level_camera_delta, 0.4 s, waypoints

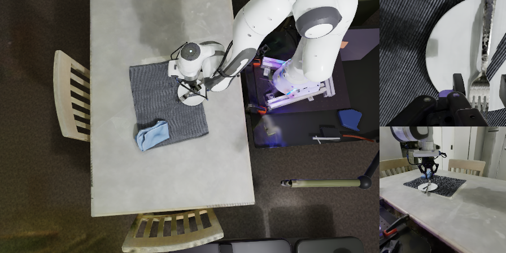R 4 1269 452, -1 100 0, 65 1 -76, 36. Camera 1354, 1 98 20, 100 -1 0

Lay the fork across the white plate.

R526441519499501499499
